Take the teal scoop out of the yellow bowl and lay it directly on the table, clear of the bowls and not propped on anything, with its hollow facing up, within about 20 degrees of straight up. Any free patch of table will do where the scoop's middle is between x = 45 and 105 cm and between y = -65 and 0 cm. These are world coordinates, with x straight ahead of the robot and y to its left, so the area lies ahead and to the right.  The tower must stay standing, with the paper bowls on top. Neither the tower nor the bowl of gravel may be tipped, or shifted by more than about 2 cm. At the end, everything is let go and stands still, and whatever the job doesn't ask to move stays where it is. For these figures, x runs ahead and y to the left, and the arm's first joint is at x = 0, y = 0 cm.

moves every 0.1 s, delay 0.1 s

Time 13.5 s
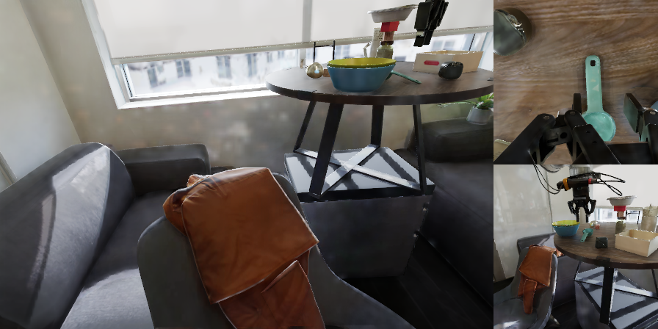C529 R618516436496600507422501437047e625442312

done
